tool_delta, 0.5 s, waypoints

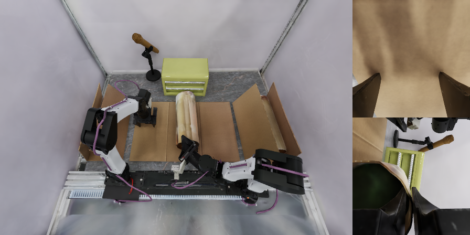R 8 716 283, -72 13 68, -15 -99 3, 9. L -202 836 426, 1 98 19, 100 -1 -5, 80. Camera 853, -3 87 49, 100 3 0

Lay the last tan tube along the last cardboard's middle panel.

R517484495495503493491 L495499505501498499501
